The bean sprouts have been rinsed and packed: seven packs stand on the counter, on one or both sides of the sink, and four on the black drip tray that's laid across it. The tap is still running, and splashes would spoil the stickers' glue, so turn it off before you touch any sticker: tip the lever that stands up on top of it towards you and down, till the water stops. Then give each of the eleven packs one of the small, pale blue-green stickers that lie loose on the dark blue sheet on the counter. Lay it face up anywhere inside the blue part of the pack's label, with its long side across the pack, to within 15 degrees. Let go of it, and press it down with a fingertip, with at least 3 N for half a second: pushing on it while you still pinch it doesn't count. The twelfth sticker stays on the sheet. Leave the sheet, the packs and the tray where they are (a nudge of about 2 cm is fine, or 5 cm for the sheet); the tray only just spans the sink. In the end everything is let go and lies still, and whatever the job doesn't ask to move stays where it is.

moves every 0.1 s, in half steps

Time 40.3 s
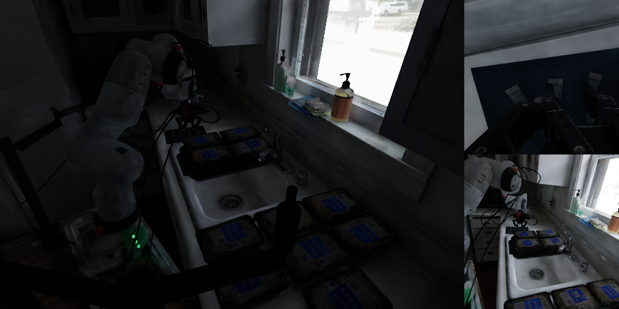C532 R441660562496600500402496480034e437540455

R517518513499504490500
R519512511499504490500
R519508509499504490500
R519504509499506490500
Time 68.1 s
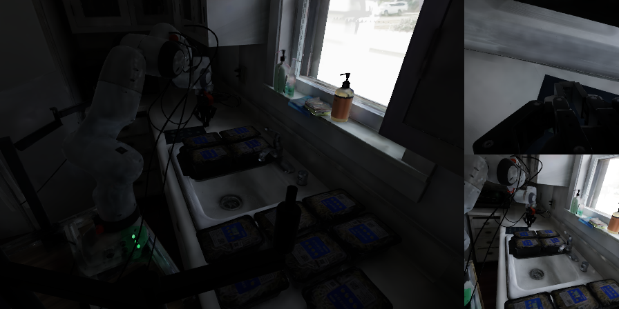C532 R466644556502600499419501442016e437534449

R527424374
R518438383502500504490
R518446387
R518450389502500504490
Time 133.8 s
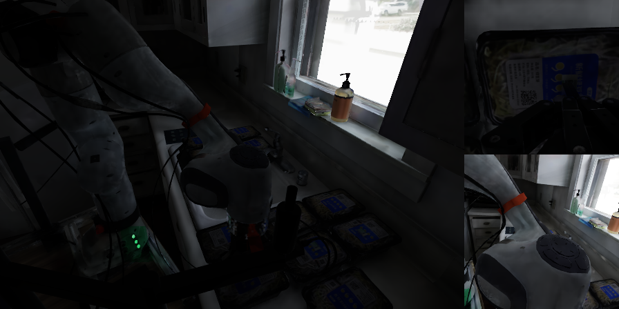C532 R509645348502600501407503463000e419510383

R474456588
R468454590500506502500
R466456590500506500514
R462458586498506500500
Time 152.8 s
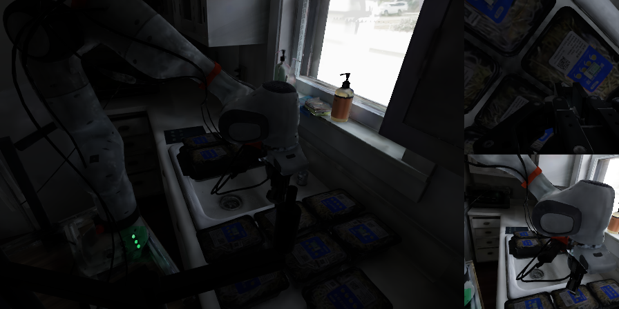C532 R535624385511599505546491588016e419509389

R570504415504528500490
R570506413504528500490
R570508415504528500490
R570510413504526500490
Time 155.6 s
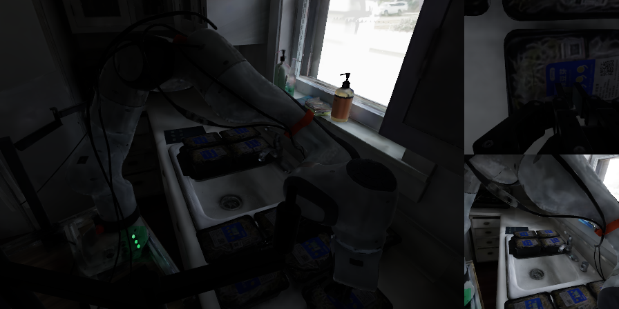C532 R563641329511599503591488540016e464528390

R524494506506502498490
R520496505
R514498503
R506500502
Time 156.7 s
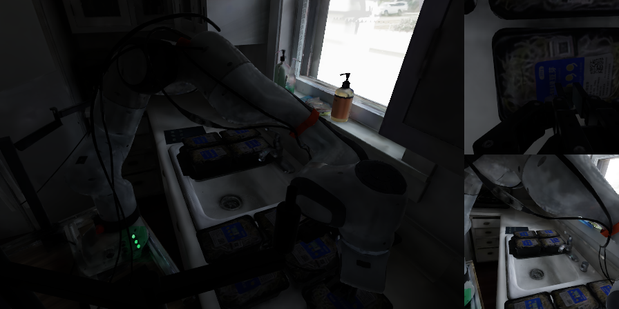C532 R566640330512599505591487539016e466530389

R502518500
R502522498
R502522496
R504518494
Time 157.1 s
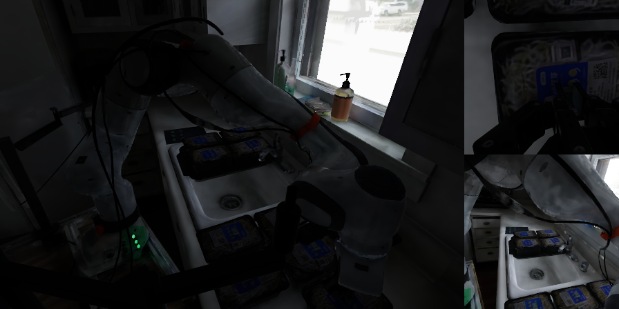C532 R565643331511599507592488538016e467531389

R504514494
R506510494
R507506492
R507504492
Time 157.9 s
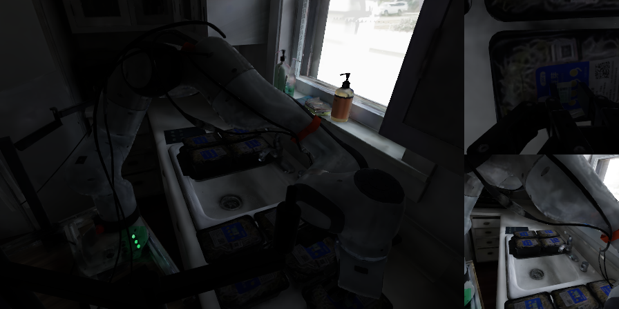C532 R566644330511599506592487538027e468531389

R502484498
R500482500
R498484502500498500473
R496488504500498500473
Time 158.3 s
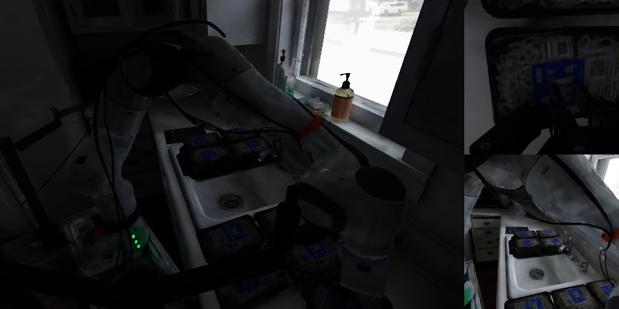C532 R567643330512599505591487538017e468531389

R494498504500498500477
R494506504500498502488
R494510504
R494514504
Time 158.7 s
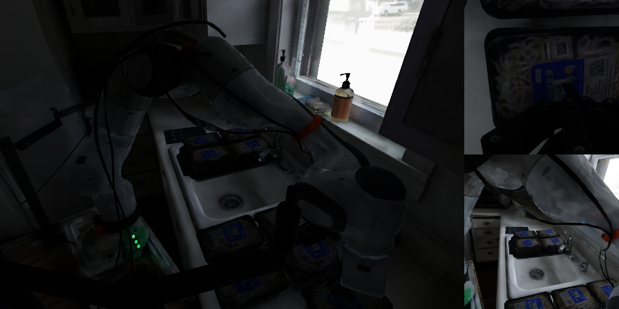C532 R567644330512599506591487538000e468532389

R494516502
R494516502
R496516500
R496514500
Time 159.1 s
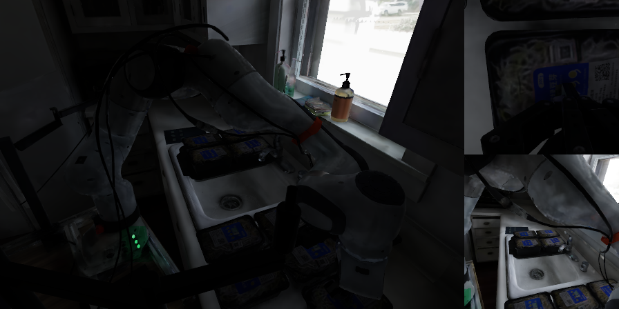C532 R567646331511599506592488538000e468532389

R498514498
R496516500
R496516500
R496518500
R496518500
R496518500
R496518500
R496518500
R496518500
R496518500
R496518500
R496518500
R494502506
R493486510500500500500
R484476527500492500500
R475466544498486500500
R461458568496474500500
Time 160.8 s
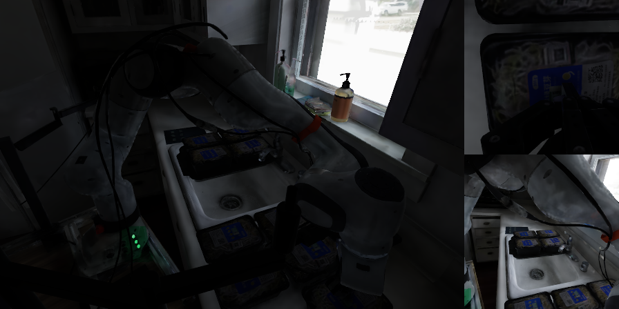C532 R568645332512599506591486539000e468532389

R444454582496466500500
R432456590494464500500
R424458593494464498500
R422462591494466498500
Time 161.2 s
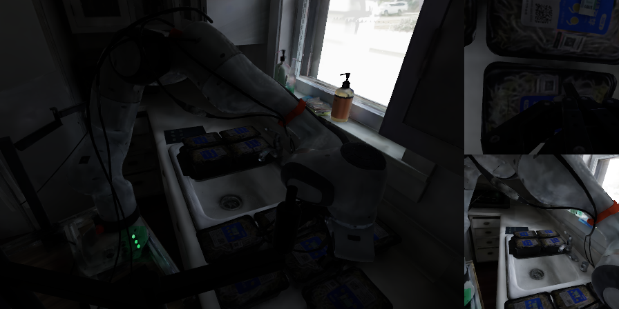C532 R563639345511599506583487554000e460525393

R420464593496468498514
R420466593496468498505
R420468591496470498500
R422470591496468498500
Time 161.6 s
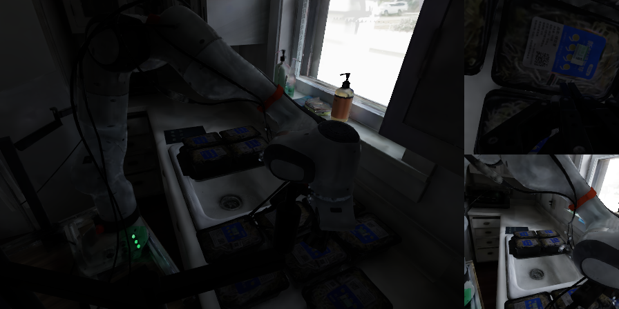C532 R557635356511599506576488564005e450519394

R422472593496468498500
R424474591496470498500
R426476591496470498507
R426476591496470498507
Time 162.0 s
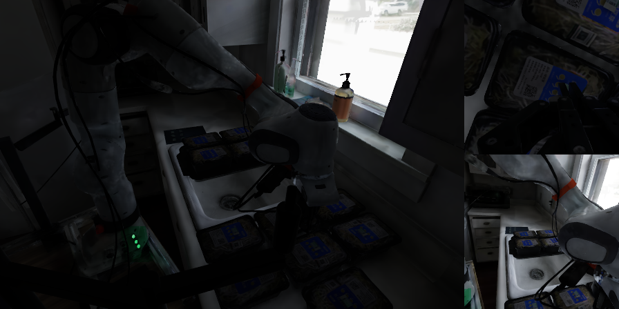C532 R550631370510599506564489576010e439513394

R426476589496472498500
R426478589494474498500
R426480589494474498500
R428480587496474498500
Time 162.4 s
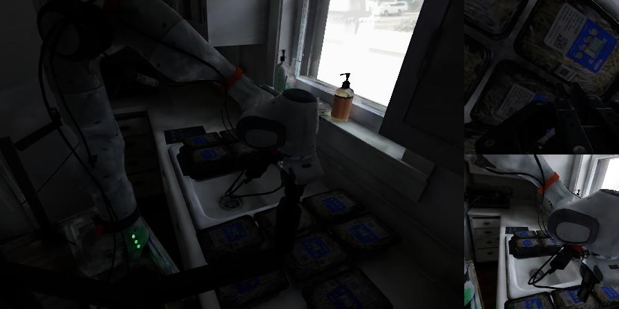C532 R543627383510599505553490584012e429511393

R428482587496474498507
R428484587496474498507
R428484585496474498500
R428486585496474498500
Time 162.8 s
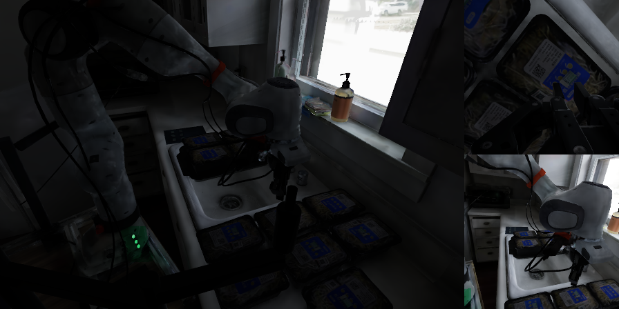C532 R537625396510599506542491590019e421509392

R426486585494472500500
R426488583494474500500
R424488583494474502507
R424488581494474502507
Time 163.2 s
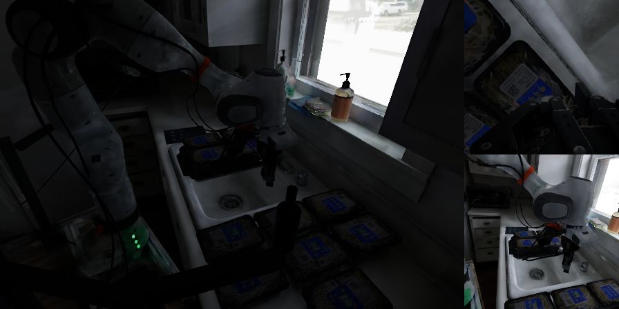C532 R530622410510599505529492595024e415509391

R425490577494474502500
R427490577494472502500
R427492577494472502500
R427492575494474502500
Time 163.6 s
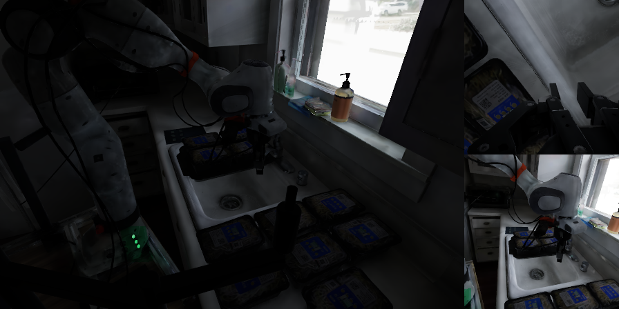C532 R523621424509599505516493599026e411509391

R427494573494472502507
R427496573494472502507
R429496569494474502500
R431498570494472502500
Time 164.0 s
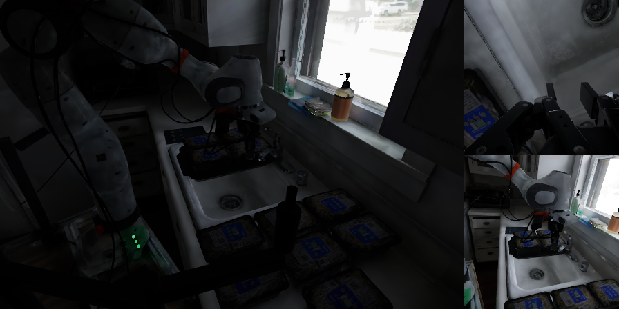C532 R516619437508600505503495600033e408509391

R431498572494472502500
R433498570494472502500
R431500572494472502500
R433500572494472502500
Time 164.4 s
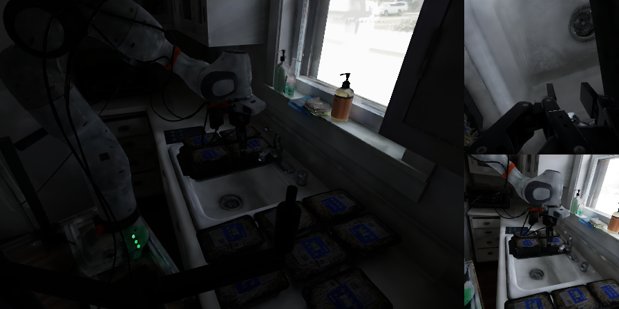C532 R509619450508600504489497599033e407509391

R435500570494472502500
R435500572496472502500
R437500572496472504500
R441502572496474504500
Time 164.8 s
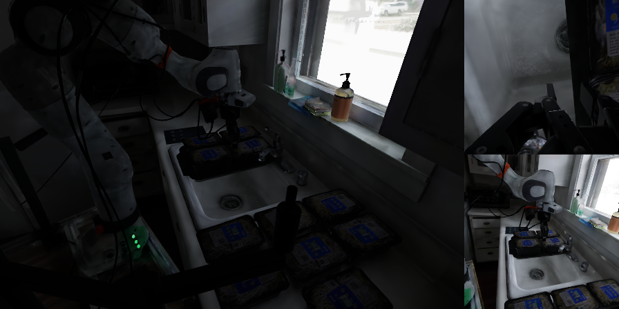C532 R501619462508600503476499597033e407509392

R443502576496472504500
R444504580496472506500
R446508581496472506500
R448510581496472506500
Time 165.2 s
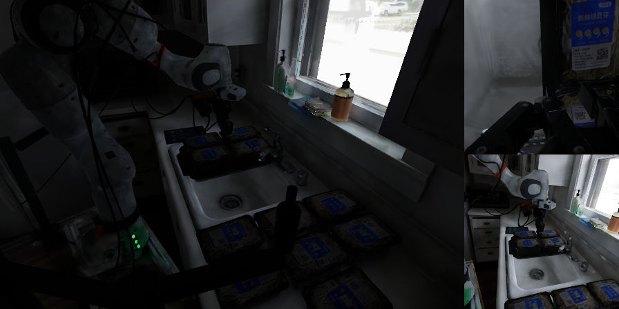C532 R494619474508600503464500593033e408509394

R450512581494470506500
R451512579494470506500
R450514581494470506500
R450514581494470506500
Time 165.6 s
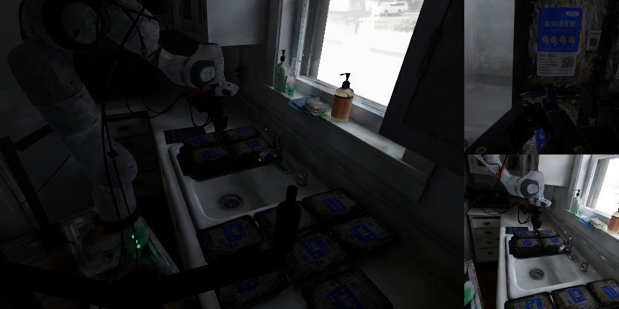C532 R487620487508600503452501587033e412509399

R452516581496470506500
R452516581496470506500
R452518581494470506500
R452518581494470506500
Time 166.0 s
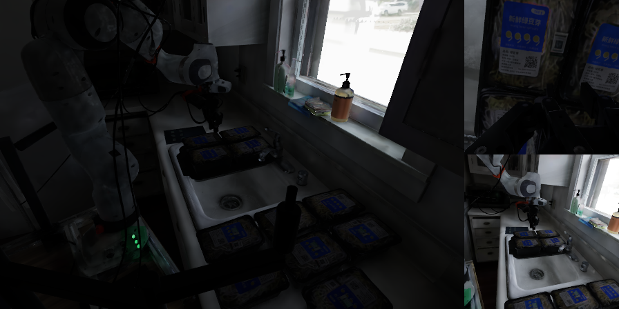C532 R480622500506600503440502580033e415509405

R452522581494470506500
R452524581494470506500
R457524577494470504500
R457526577494470504500
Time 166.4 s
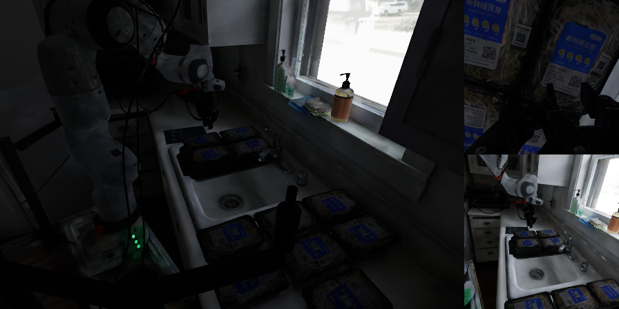C532 R472624513504600503430501572033e420511413

R459528577494470502500
R461528578492470501500
R461532578492468499500
R463534578492468499500
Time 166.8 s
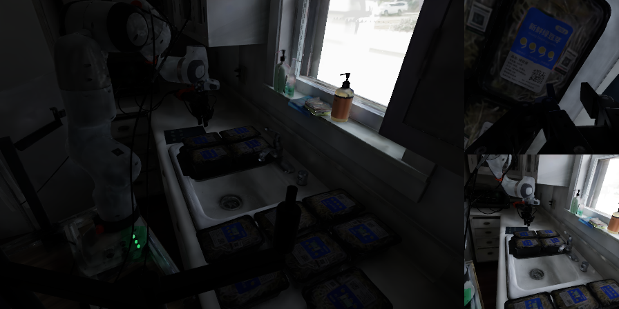C532 R466627524502600503423500563033e423513420

R465536574492468499500
R465538574492468497500
R467540574492468497500
R467540574492468497500
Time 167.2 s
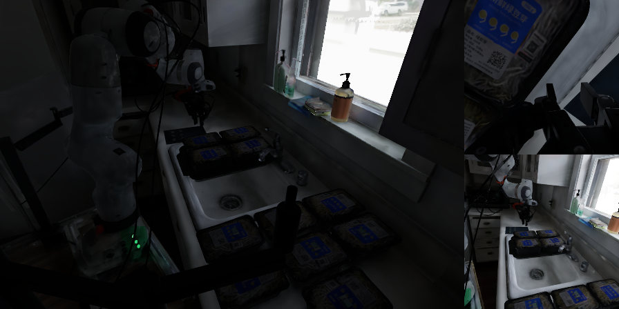C532 R459633537501600503414499551033e428518430

R465544574492468497500
R467548574492468497500
R467550572492468497500
R469556570492468497500
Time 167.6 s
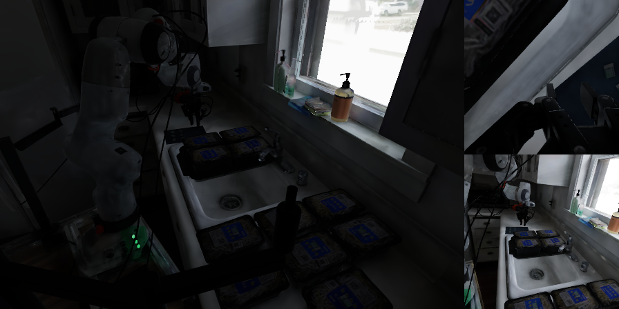C532 R452639548500600502408499539033e431524439

R469560570492468497500
R469562568492468495500
R474564560494468496500
R479562551494470496500
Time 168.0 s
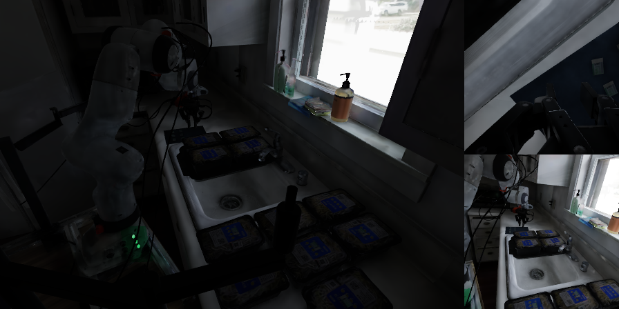C532 R447648558499600502404498526033e433531448

R483558541494474496500
R488550535494476496500
R490540527496480494500
R495528520496484494500
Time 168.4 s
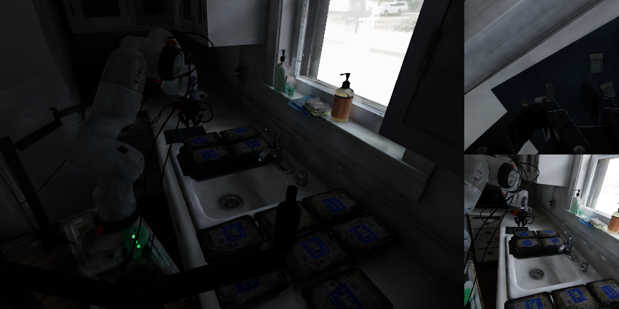C532 R445654563498600501402498519033e435537454

R497524512496486494500
R497522508496486494500
R498524504496486494500
R498524502496486494500
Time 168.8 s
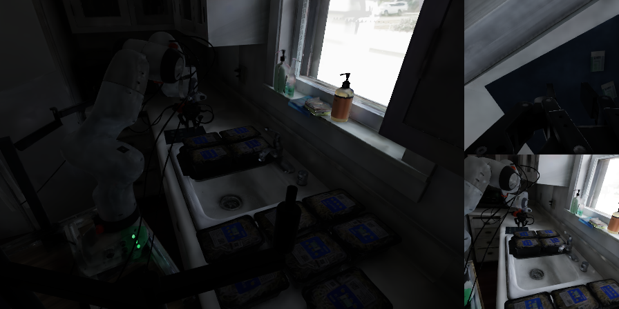C532 R444657565497600501401497516033e435540456

R498526502496486494500
R498526504496486494500
R498522504496488494500
R500516502496490494500
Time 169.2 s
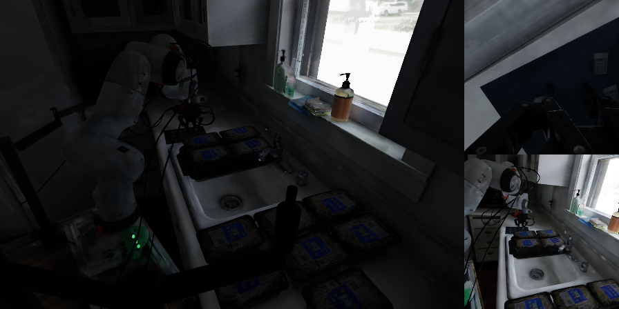C532 R444659565497600500401497513033e436542457

R500510502499490492500
R500506500499490492500
R500506498499490492500
R500506498499492492500
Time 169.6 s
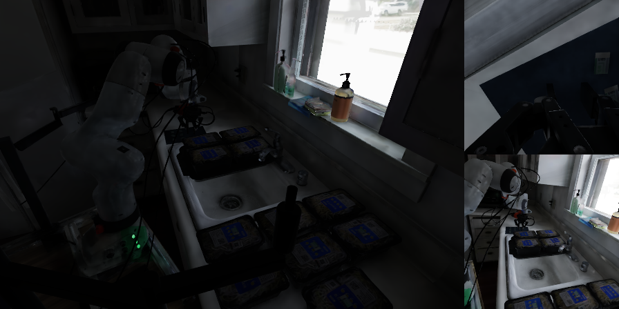C532 R444660565498600500401498511033e435542458

R500506498498494494500
R500504498498496496500
R504504496
R506502496
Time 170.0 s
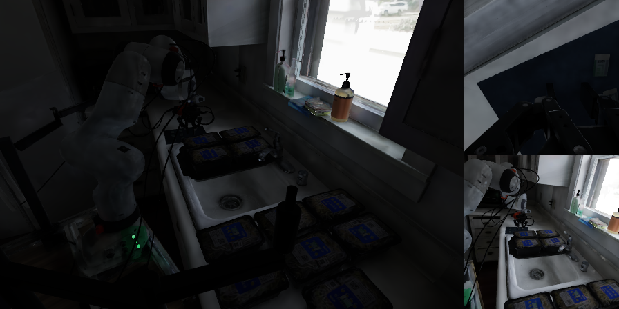C532 R443661565500600499400500509033e435542458

R506500498
hold
hold
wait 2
Re528506494
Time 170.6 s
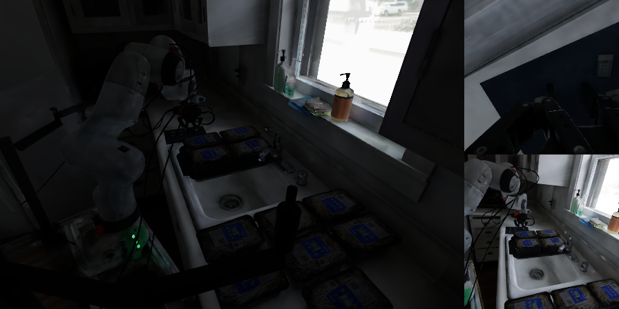C532 R444661565501600499400501508033e436543458

Re557516488
Re581528483
R500500500500506504500e594538480
R502502502502506504500e596548480
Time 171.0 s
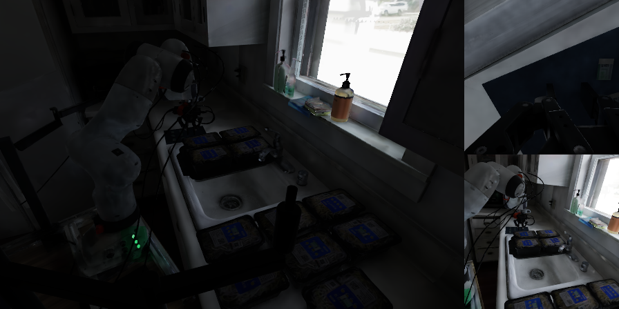C532 R444661564502600498400502507033e443545456

R498502506e591556482
R493500508e585562484
R491498509e579568485
R493494508e573572485
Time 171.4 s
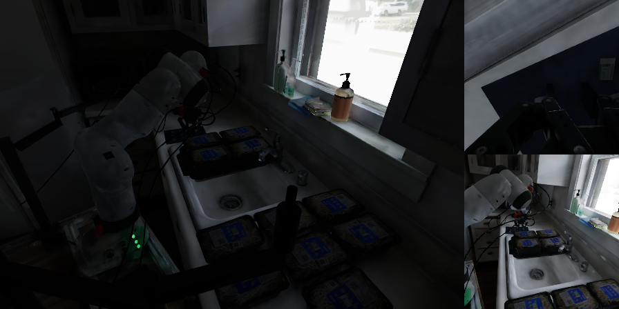C532 R444662564500600499400500509033e457554453

R496494506e569576485
R500494504e565580484
R502494502e559584484
R502496502e553588486
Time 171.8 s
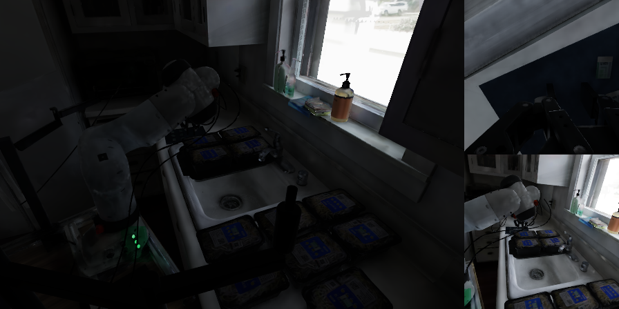C532 R444661565500600499400500509033e466565451

R502496502e545592489
R500496502e531574492
R500496502
R500494500
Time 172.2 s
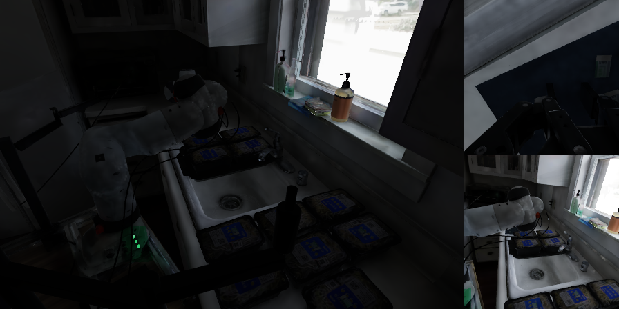C532 R443662565498600499400498510033e471576450

R504492498
R506488496
R506490496
R506494496
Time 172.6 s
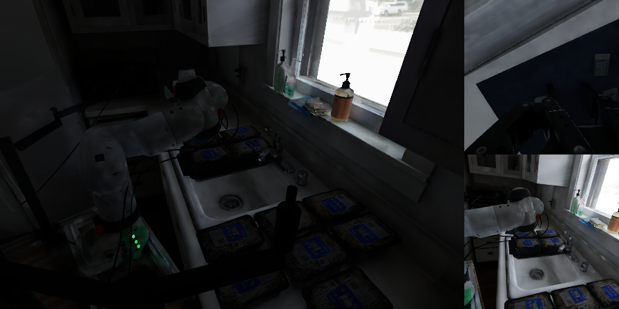C532 R443661566499600499400499510033e472577450

R504498496
R504500496
R504500496
R502500496
R502500496
R502500496
R502500496
R502500496
hold
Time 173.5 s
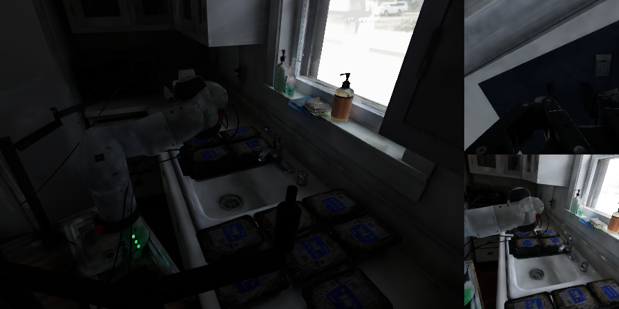C532 R443661565500600499400500509033e472577450

hold
hold
hold
hold
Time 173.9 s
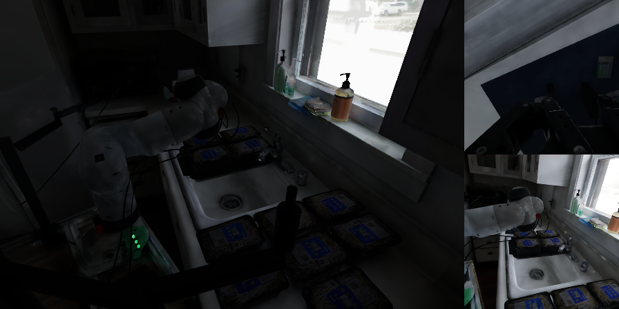C532 R444661565501600499400501509033e472576450

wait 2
R482502497
R466506492
R453508487
R447510484
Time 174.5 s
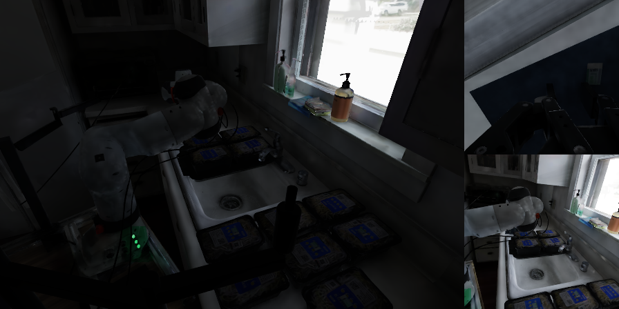C532 R439662563500600498400501509033e472576450

R449510487
R457508489
R466506492
R480502499
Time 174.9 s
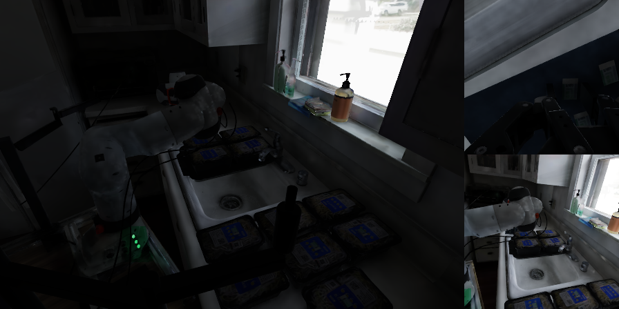C532 R432664560500600498400500509033e472576450

R490504503
R497506508
R501506508
R499506510
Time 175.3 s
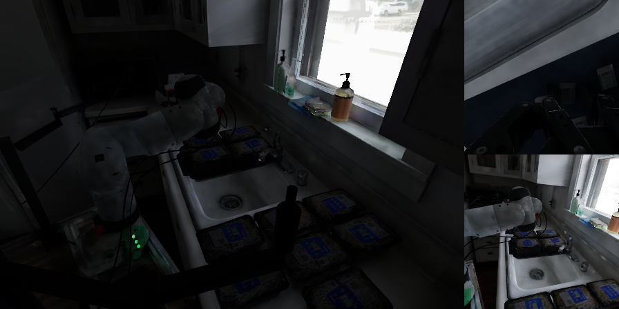C532 R432665560500600498400501509033e472576450

R499506510
R497506510
R497506510
R495508508502500502500
R495512508
R496516506
R496516506
R496516506
R496516506
R496516506
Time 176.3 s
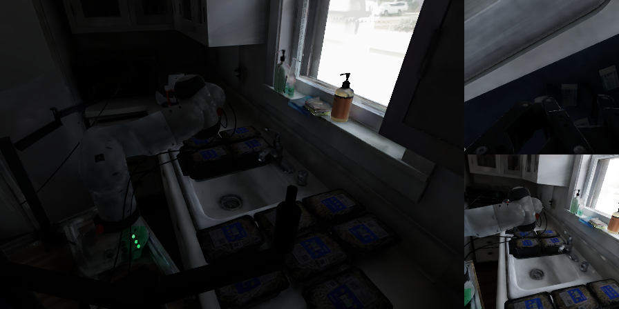C532 R432665560501600498400501509033e472576450

R496516506502500502467
R496516506502500502467
R494516506500500502471
R492516503500500502481
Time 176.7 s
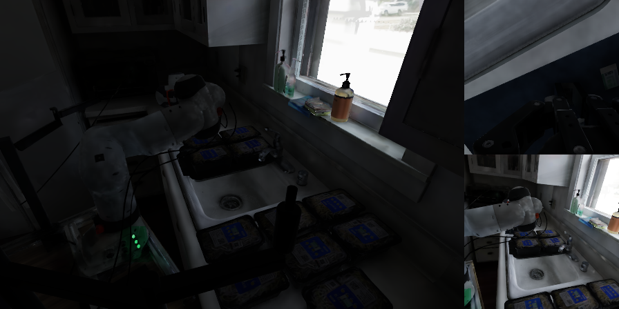C532 R433665560501600498400501510016e472576449

R492516503500500502484
R492516503500500502484
R492516503500500502484
R492516503
R492516503
R492516503
R496502502
R500488502502500502490
R510470495502498502490
R521452487
R536432476502494502490
R544414467502490502490
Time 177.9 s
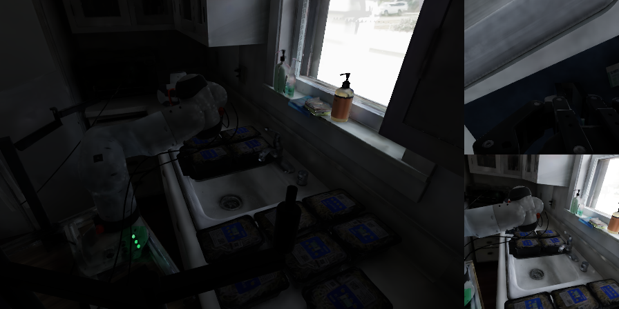C532 R435663559501600499401501510016e473575448

R560398448500488502490
R571388433498486502490
R580386419496486502490
R584388413496484500490
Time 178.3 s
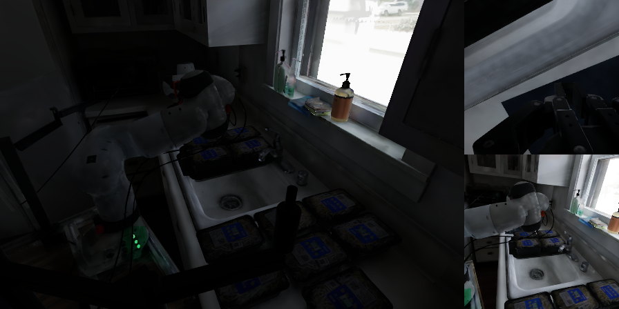C532 R448649551501600500400501507016e479569436

R576402417498486500490
R565414422498486502490
R555424428498486502490
R553430431498486502490
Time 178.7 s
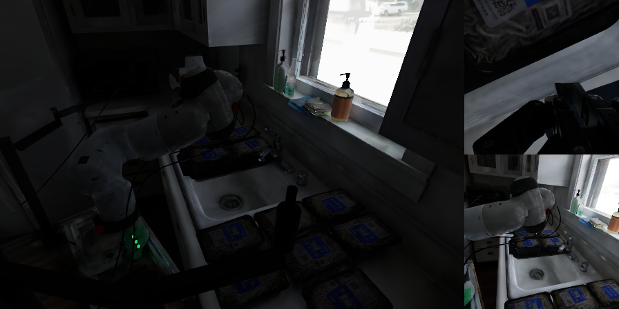C532 R459640541501600500400501503016e484564423

R555430434498488502490
R555430434498488502490
R559430432498488502490
R561430430500488502490
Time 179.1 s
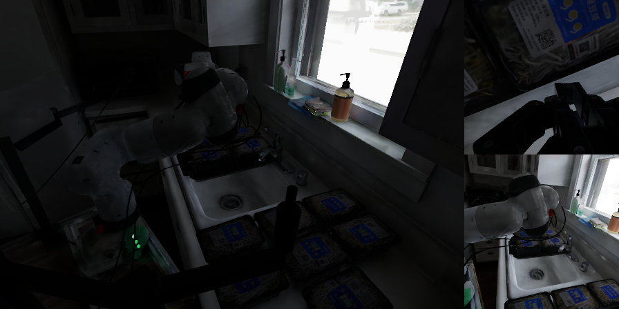C532 R468635532501600499400501500016e486562413

R561432430500488502490
R561434428500488502490
R561436428500488500490
R561438430500488500490
